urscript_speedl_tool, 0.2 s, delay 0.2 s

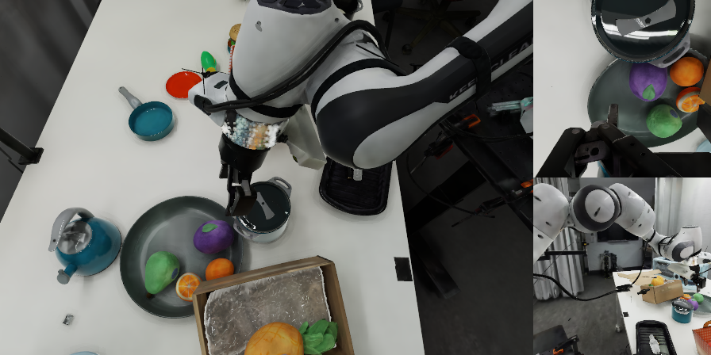R -68 506 225, -28 94 -17, 22 -11 -97, 74. Camera 677, 0 89 45, 100 0 0

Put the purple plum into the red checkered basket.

speedl(in_tool([-0.004, 0.009, 0.028, 0.00, 0.00, 0.00]), a=5)
rq_move(40)
